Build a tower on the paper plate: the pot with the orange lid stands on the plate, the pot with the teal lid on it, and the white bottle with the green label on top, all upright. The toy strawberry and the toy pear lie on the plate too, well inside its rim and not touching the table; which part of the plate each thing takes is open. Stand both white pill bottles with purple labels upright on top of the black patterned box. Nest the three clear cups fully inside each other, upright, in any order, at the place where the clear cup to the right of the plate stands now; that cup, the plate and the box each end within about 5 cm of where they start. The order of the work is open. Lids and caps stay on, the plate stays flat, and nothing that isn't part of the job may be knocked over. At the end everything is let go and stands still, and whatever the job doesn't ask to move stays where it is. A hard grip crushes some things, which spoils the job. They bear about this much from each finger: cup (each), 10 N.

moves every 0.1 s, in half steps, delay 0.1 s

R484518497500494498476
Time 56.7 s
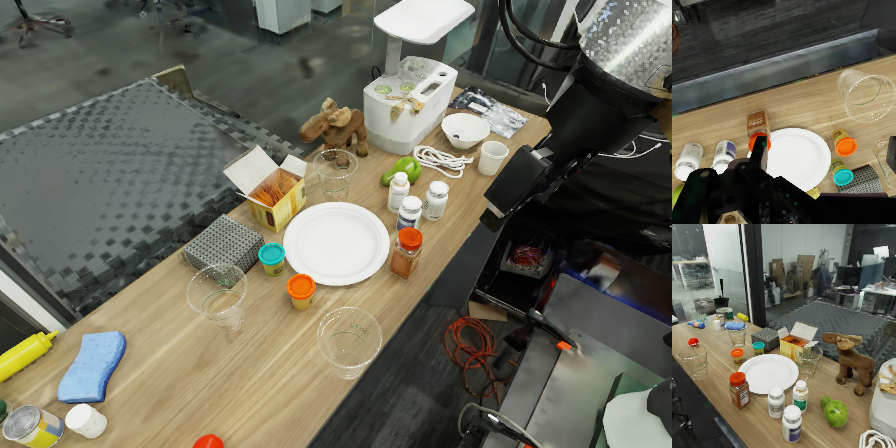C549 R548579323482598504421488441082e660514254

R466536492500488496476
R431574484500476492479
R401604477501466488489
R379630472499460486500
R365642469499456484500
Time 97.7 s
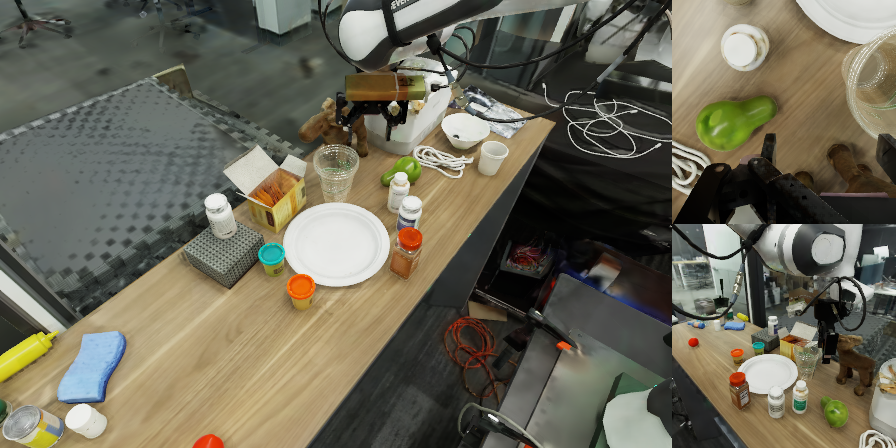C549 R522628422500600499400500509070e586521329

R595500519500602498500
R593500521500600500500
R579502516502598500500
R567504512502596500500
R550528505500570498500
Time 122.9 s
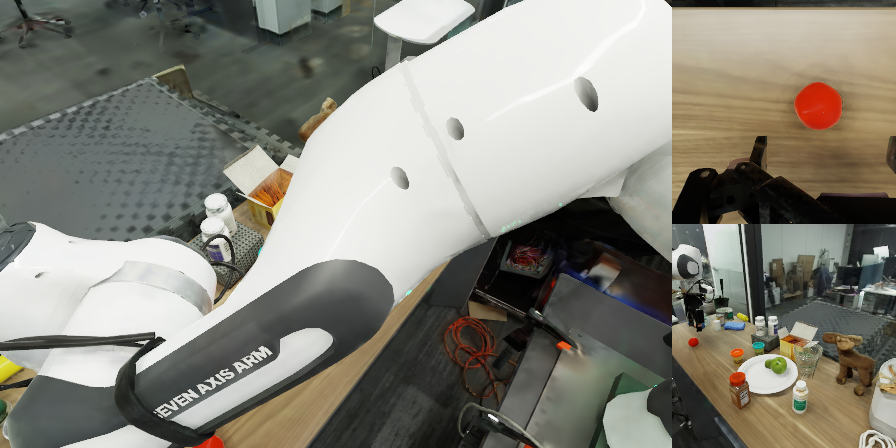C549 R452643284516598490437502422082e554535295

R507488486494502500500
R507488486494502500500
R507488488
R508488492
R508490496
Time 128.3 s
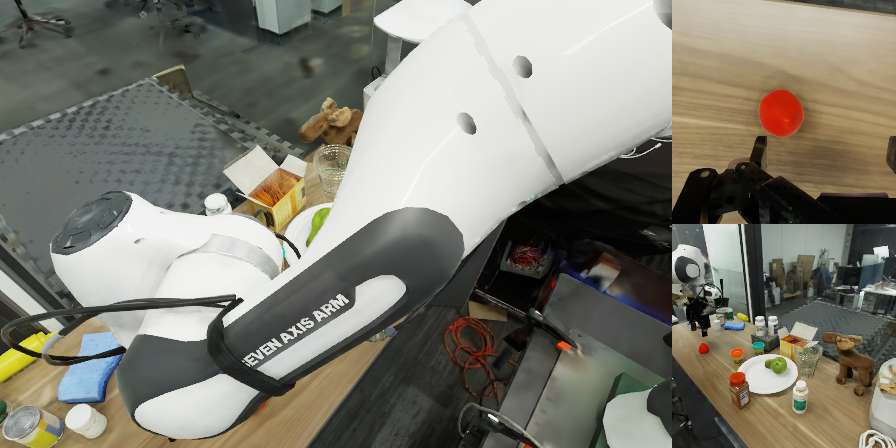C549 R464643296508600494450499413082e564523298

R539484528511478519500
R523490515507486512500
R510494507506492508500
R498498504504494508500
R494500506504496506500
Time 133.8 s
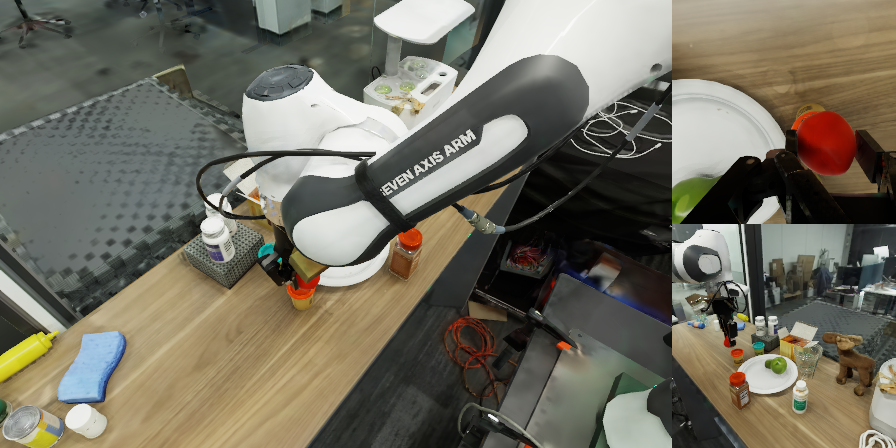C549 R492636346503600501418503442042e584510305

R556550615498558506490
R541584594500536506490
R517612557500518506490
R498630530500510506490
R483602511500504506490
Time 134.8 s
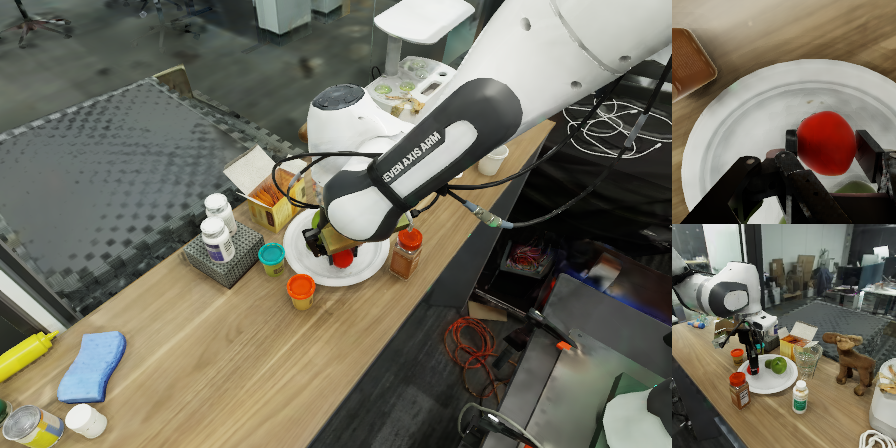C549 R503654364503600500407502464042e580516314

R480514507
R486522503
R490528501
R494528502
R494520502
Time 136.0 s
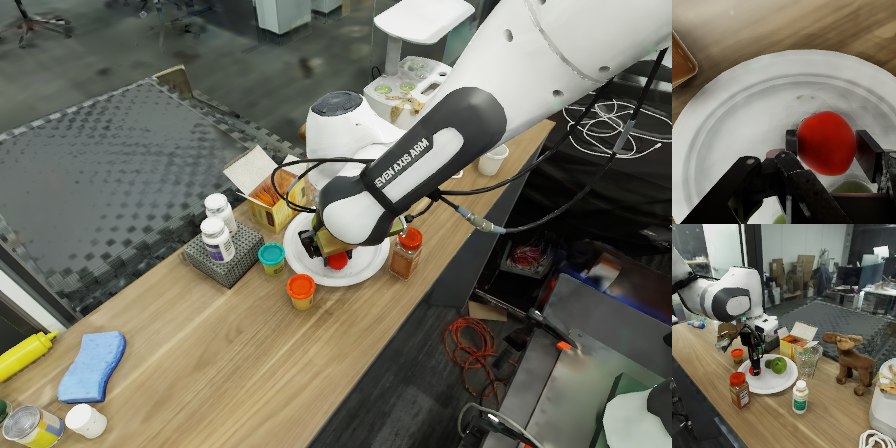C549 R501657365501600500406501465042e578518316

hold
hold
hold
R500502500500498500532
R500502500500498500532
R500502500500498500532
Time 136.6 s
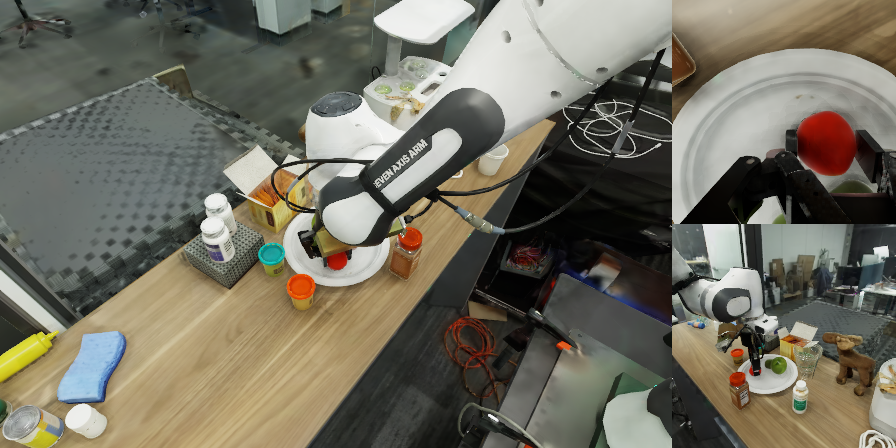C549 R501658365501600500406501465050e577518316

R500500500500498500524
R500470500500498500515
R500442500500498500507
R495402488
R493372474498496498500
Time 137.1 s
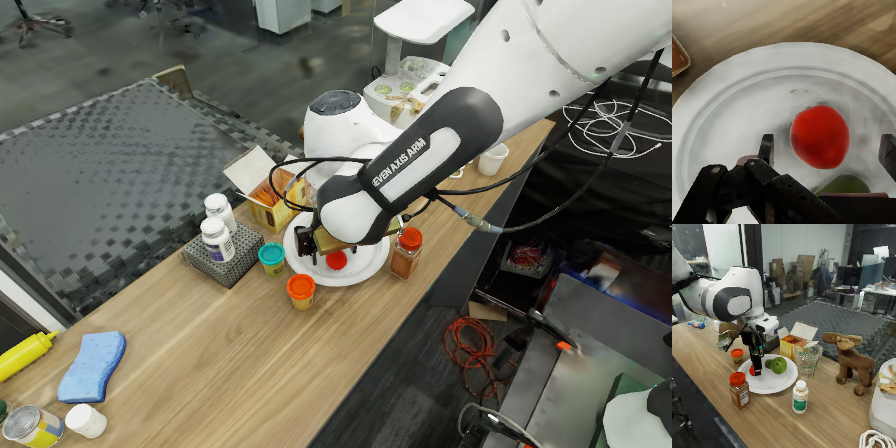C549 R499655365499600501406499465074e578517315

R481382445498470498500
R470408420498448496500
R459446400500430496509
R453476393500424494509
R461490412500432494506
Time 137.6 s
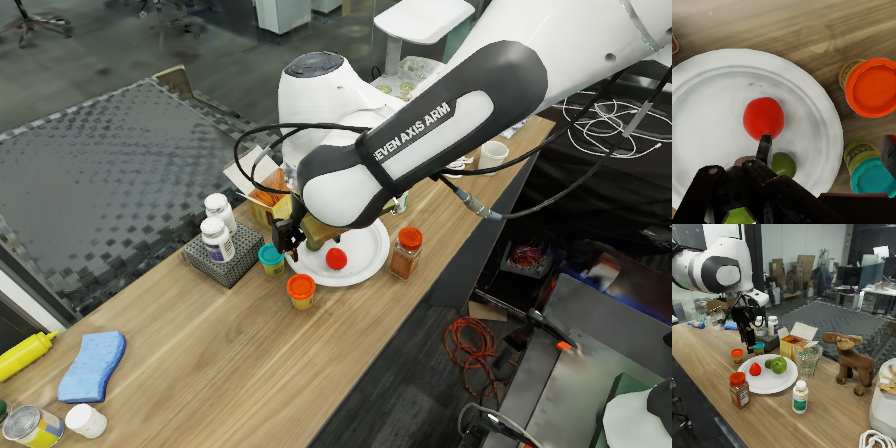C549 R489640352497600500420497440083e582512309

R471494432502444492500
R488496467502464492500
R500498492502478492500
R510498505502488494500
R512498509502492494500
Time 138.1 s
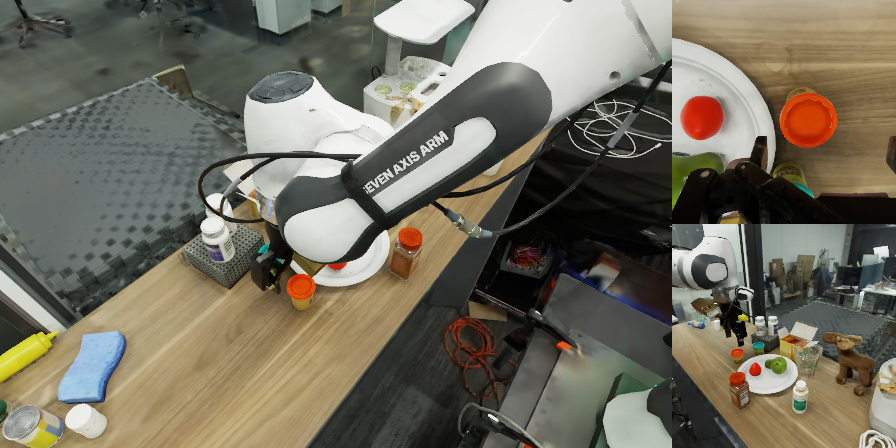C549 R484640343497600499435498424082e581512307

R514496509502494494500
R514496509502494494500
R512496507502496494500
R510496507
R506496504
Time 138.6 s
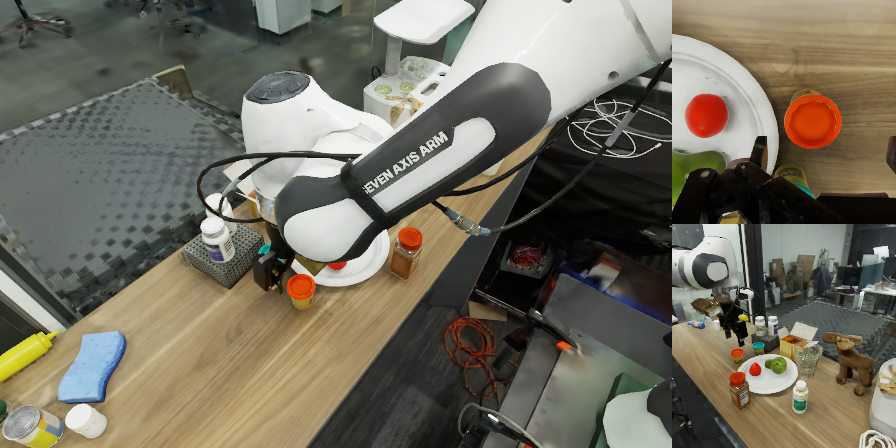C549 R485639343500600500437500422082e581513307

R504498502
hold
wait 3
R502526498
R502554498
R502574498
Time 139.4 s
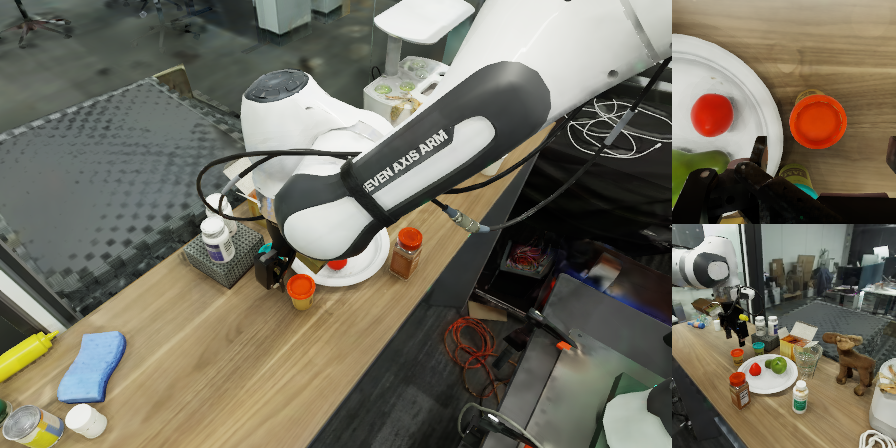C549 R486640344501600500437501422082e580513308

R498586498
R494576498
R492558498
R492534498
R490516499502502506500
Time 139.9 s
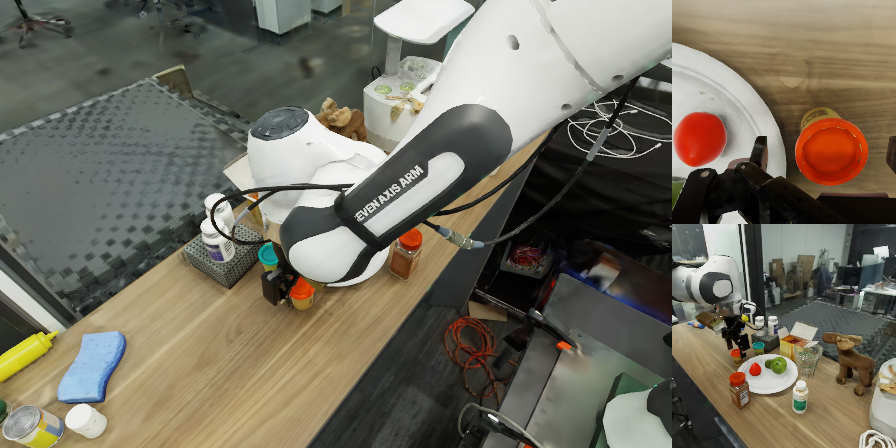C549 R487652343503600499438501422082e575517310

R490506499502502506500
R490504499502502506500
R490504499502502506500
R492504500502502506500
R494506498
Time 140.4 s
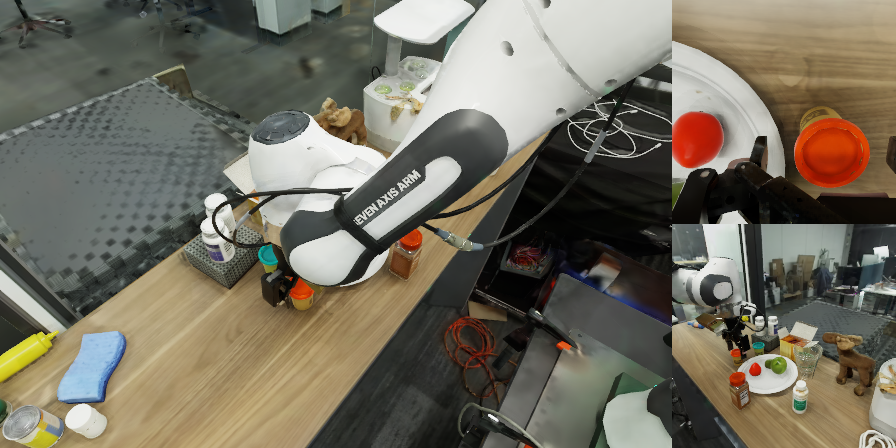C549 R486652344501600500438500422082e575518311

R500508496
R502506496
R502504496
hold
hold
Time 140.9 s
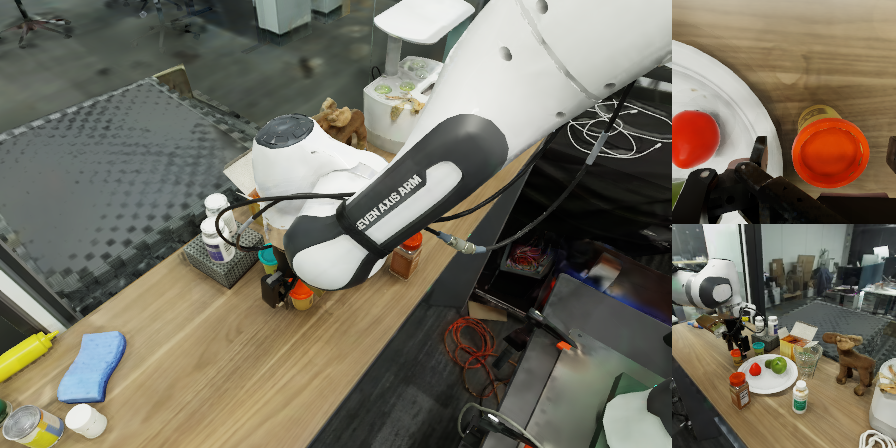C549 R486653344500600500438500422082e575518311

hold
hold
hold
hold
R500498500500502500460
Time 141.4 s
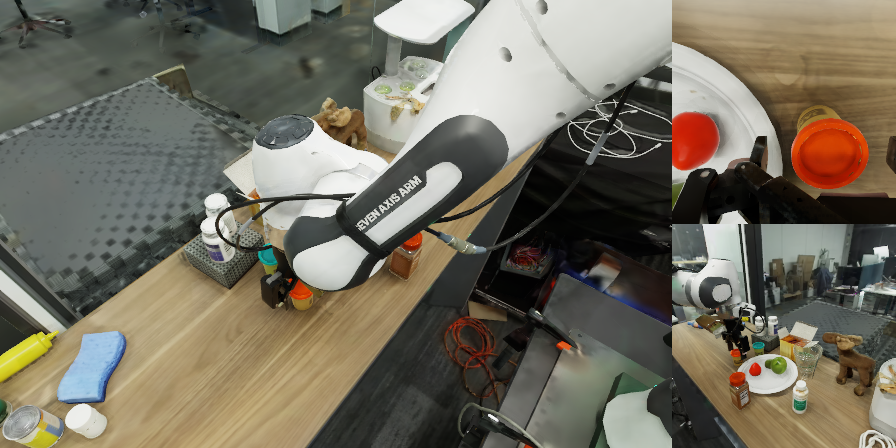C549 R486653343500600500437500422082e575518311

R500498500500502500460
R500498500500500500460
R500498500500500500460
R500498500500500500460
R500498500500500500460
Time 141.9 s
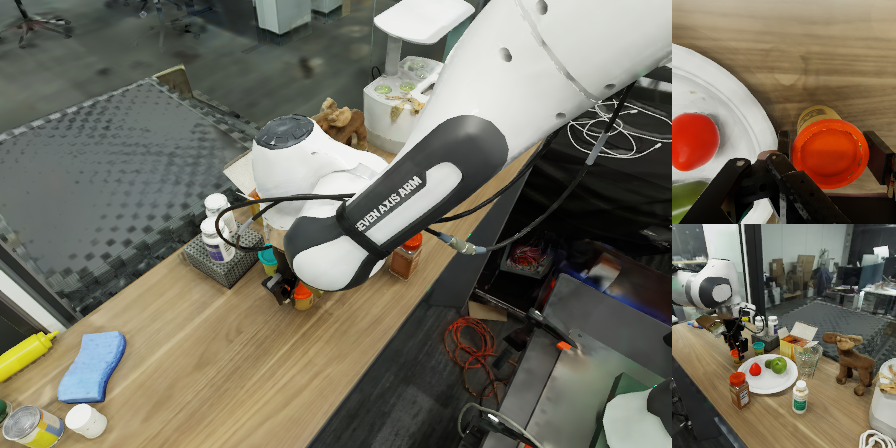C549 R486653343500600500437500423050e575517310

R502466502500500500460
R504432504500500500460
R519392521500498498460
R538362538
R555370555498470496490
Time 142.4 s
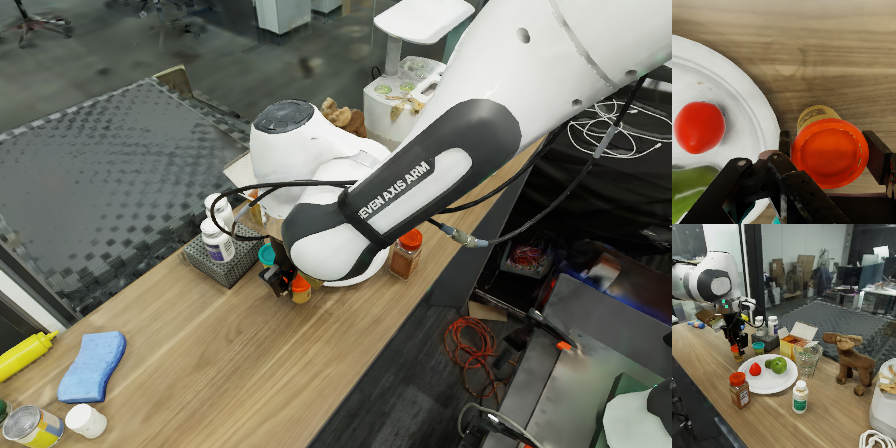C549 R486644345499600501436500424050e579514309

R569392568498442498490
R588424587496422496490
R601450597496412496490
R601474595496408496490
R594486587496406496490
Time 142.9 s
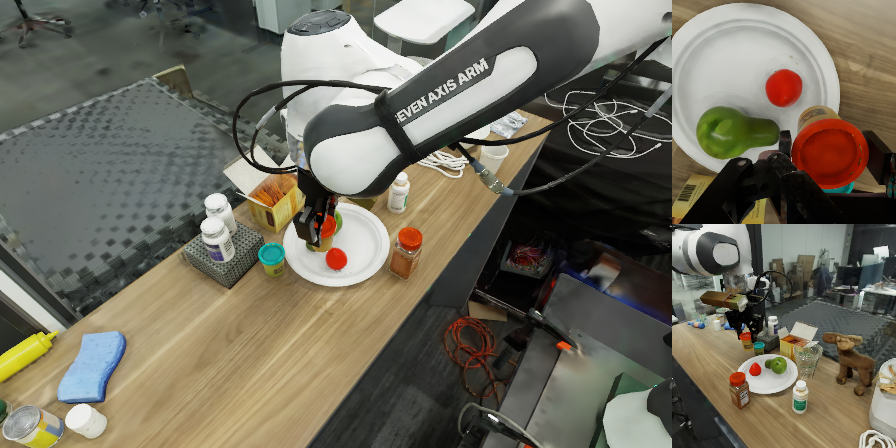C549 R499629363499600502471501404050e590508309

R582516572496422498490
R571540562496436498490
R552578543496458498490
R532608532498474500490
R513618519498484502490
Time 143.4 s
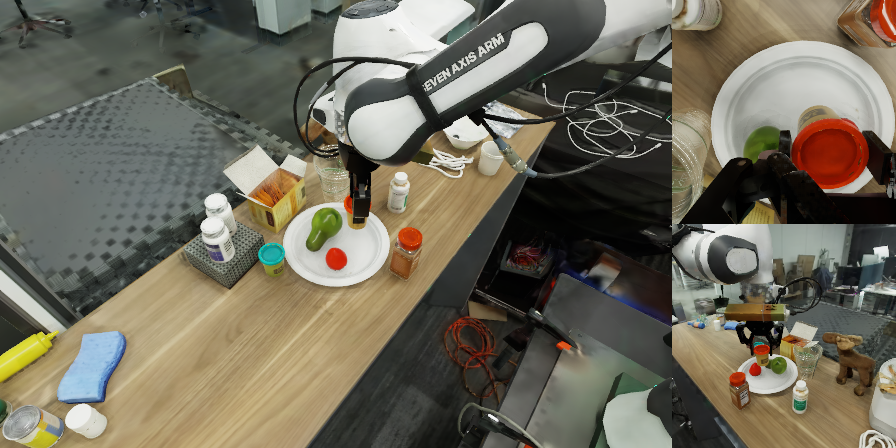C549 R512636375501600500505500400050e592509314

R503616512500488502490
R497578512502490500490
R497540514502490500490
R497512514502492500490
R495496516502492500490
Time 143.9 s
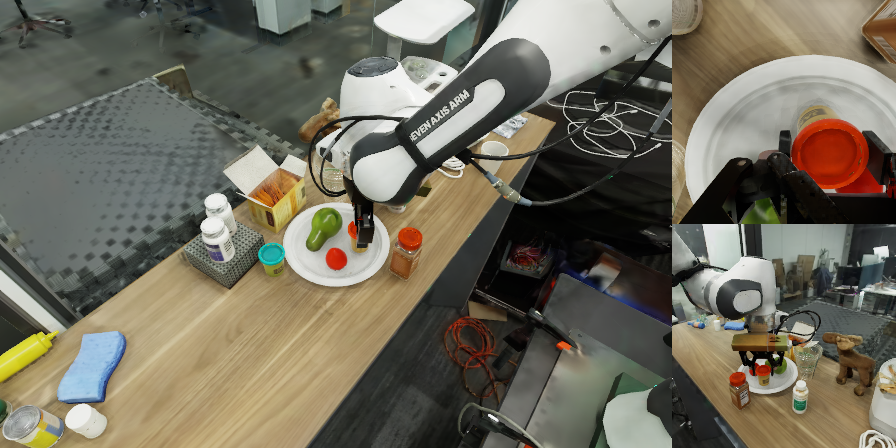C549 R513651375501600499507499400050e587514320

R495494516502492500490
R495494516502492500490
R497502514502494500490
R499510510
R500518504
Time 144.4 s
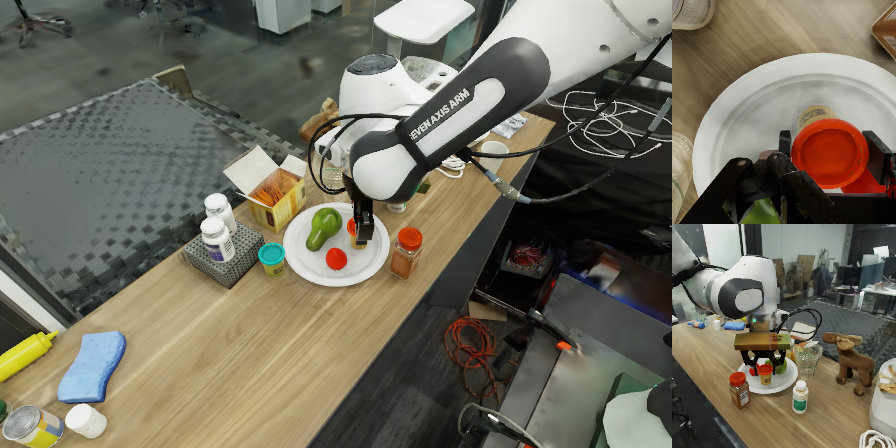C549 R513650377500600500509500400050e587514320

R496522500
R496520500
R494516500
R494512500
R494508502
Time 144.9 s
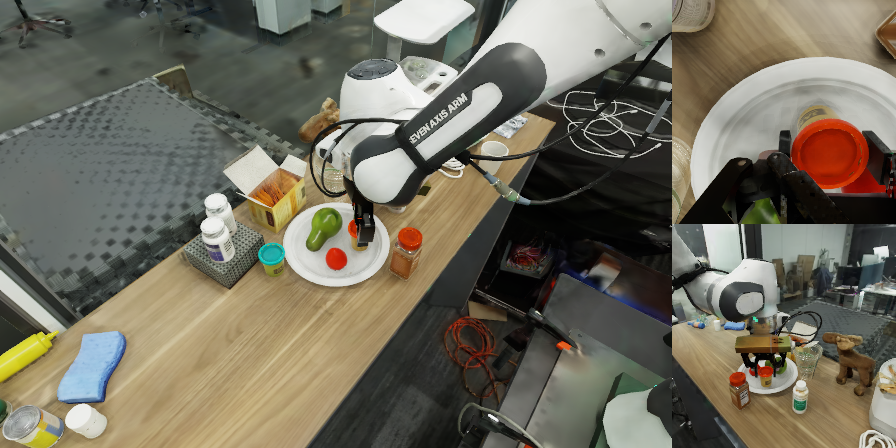C549 R513652377501600500509500400050e587515321

R494508502
R494508502
R496508500
R496506500
R496504500
R498504498
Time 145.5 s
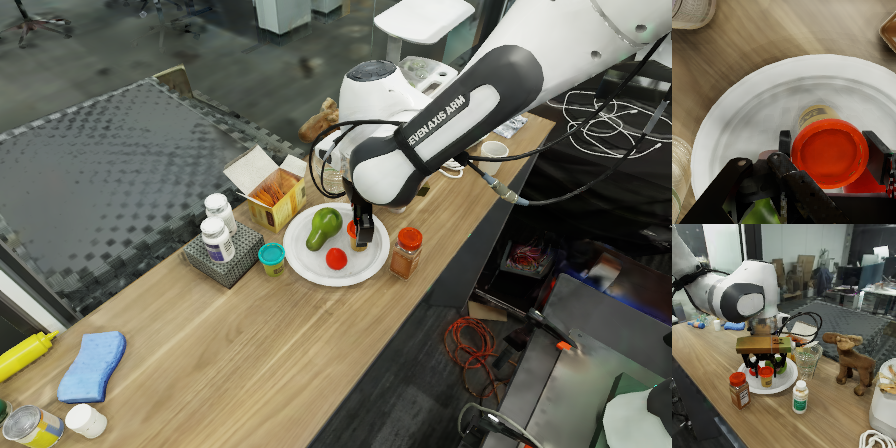C549 R513653377500600500510500400050e587515321

hold
hold
hold
hold
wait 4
R500502498500500500529
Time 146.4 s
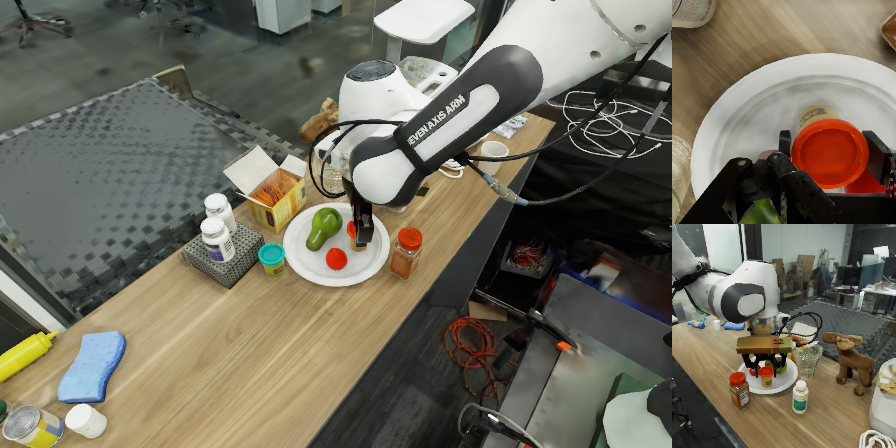C549 R513653377500600500510500400050e586515321

R500502498500500500529
R500502498500500500529
R500498502500500500521
R498454504502500500513
R492412504
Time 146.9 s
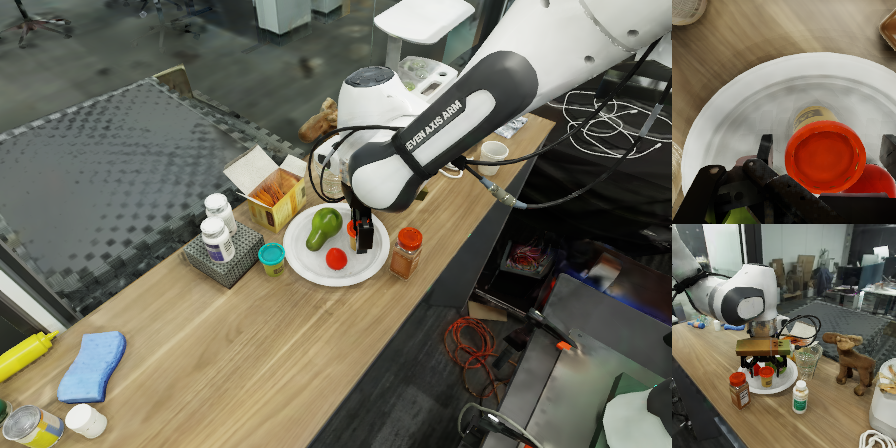C549 R512654376500600500510500401079e586515321

R461384488500512500500
R434370467498524498500
R391402444498546498500
R358442429496562498500
R342482422496568496487
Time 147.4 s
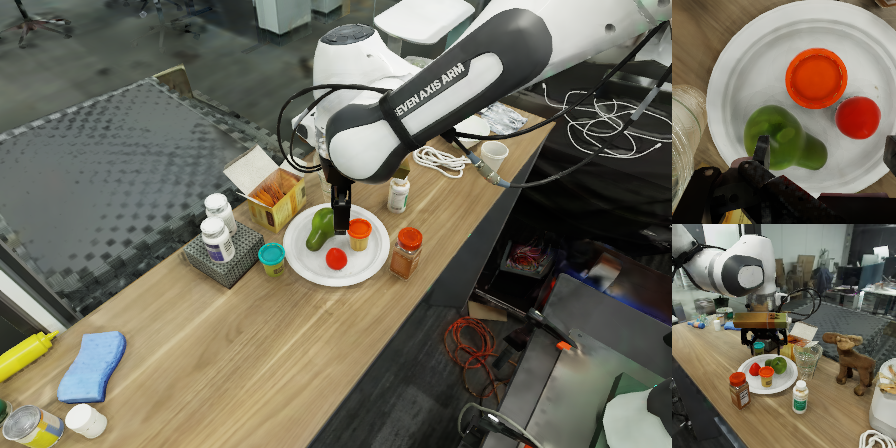C549 R497637373498600502495502400079e585515317

R334510425494570496487
R359522447494560496489
R386522466496550494500
R435514489498534494500
R468502502498522494500
